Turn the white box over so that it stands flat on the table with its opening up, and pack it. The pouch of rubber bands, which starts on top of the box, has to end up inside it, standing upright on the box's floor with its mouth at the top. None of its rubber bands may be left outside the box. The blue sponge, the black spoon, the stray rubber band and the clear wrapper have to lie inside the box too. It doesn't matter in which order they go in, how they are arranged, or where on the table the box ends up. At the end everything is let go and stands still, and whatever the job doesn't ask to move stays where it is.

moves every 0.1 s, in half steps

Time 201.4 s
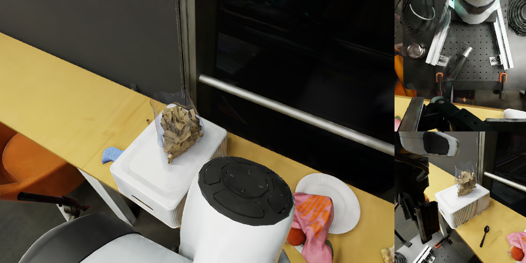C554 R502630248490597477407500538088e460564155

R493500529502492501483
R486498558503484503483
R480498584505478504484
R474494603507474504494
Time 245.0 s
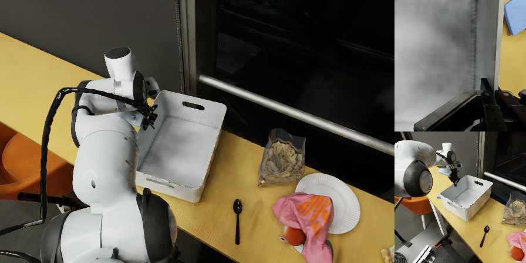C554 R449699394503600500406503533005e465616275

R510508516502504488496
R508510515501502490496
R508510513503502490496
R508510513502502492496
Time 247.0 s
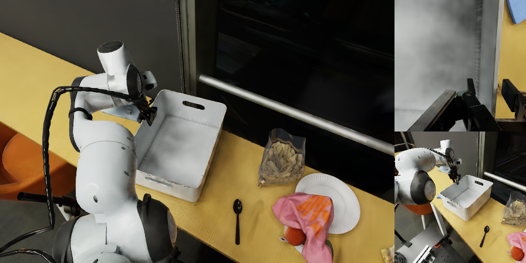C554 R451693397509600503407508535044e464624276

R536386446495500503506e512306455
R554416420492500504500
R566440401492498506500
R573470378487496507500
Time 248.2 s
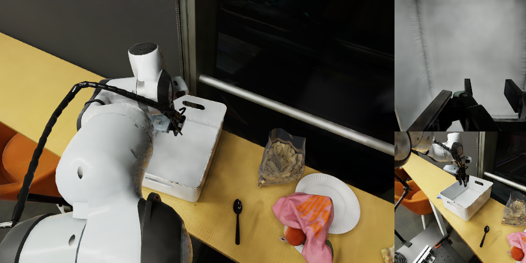C554 R478683377509600500408508538047e472583261

R535478406500492508500
R537480402500492508500
R535480400499492510500
R543482396499492510500
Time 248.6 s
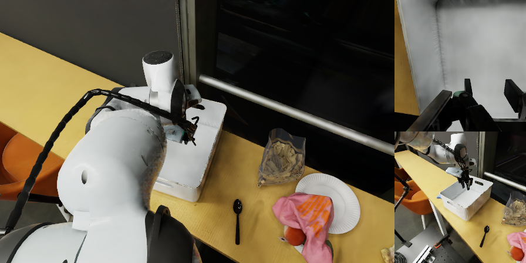C554 R487684368508600499408508539047e475576256

R530480409501492511500
R532480409501492511500
R533480406501492511500
R537482401501492511500
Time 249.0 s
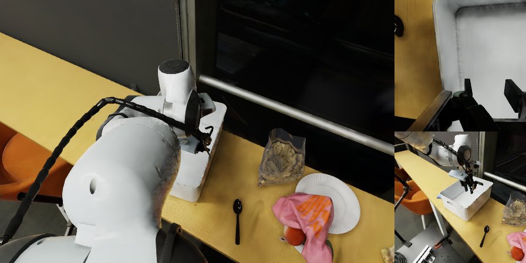C554 R496684360507600499408507539047e478571251

R525482413501492511500
R527480412503492511500
R528480410503492511500
R534482404503492511500
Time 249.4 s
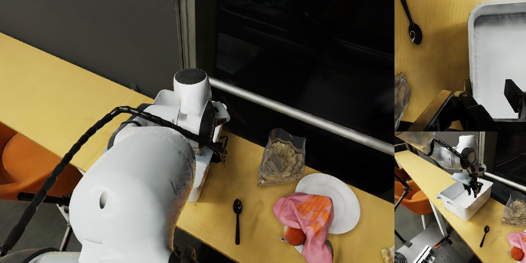C554 R505684351507600498408507538047e481567246

R522482415503492511500
R524486415503492511500
R525488413505492512500
R533492408505494512500
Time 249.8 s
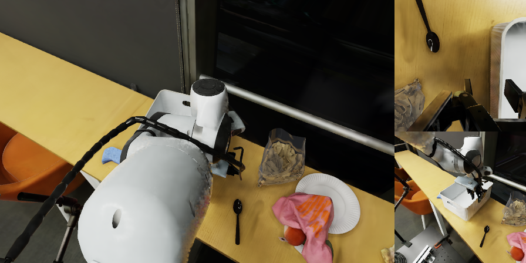C554 R514684343506600498408506538047e483564241

R520492420505494512500
R520502420503494511500
R518512422503492511500
R523524419505492512500
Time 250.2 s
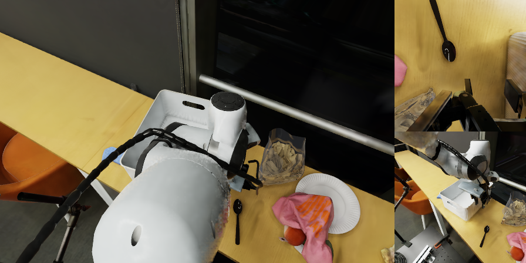C554 R522687334504600497408505539047e486562238

R513518431505492510500
R509528436505492510500
R506538439506492508500
R506552439506494508500
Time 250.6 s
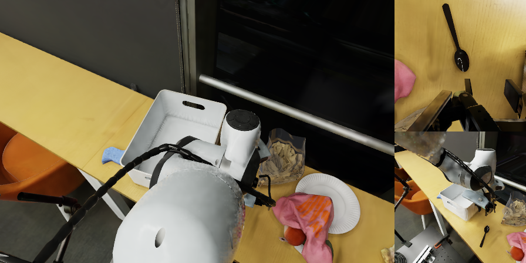C554 R528693328503600498408504538047e488563237

R501542450504494508500
R499554456504494508500
R499564464504494508500
R501578465504494508500
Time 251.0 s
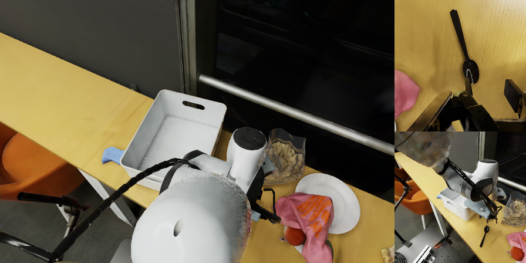C554 R532702322503600498408503539047e489564240

R497564468502494507500
R499568468502494507500
R499568470505494506500
R498572472505494506500
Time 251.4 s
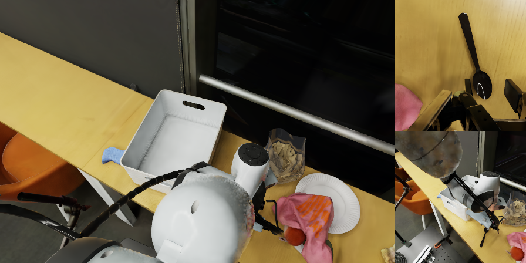C554 R535714319503600498408503539047e492569245

R494560473505494506500
R490554478504494508500
R486544483504494508500
R485538487504494508500
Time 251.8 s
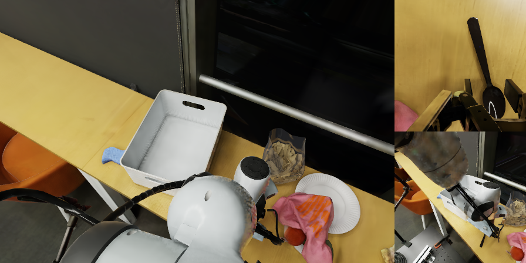C554 R537723316502600497408503538047e494573250

R485530489505494506500
R485524493505494506500
R485518495505494506500
R484514497506494506500
